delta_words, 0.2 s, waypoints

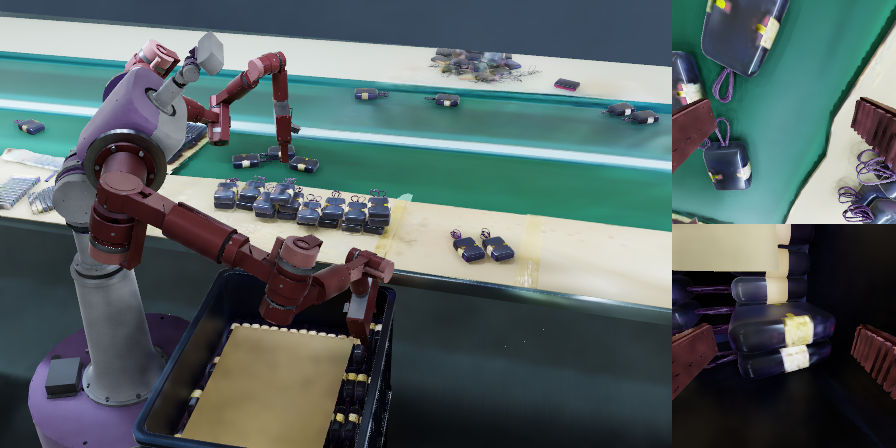R 85 1294 1422, 15 95 28, 21 -31 93, 92. L -163 1100 2011, 1 100 0, 13 0 -99, 92. Camera 1173, 0 56 83, 100 0 0

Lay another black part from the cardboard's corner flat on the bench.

R down 2 away 1 tipaway 0
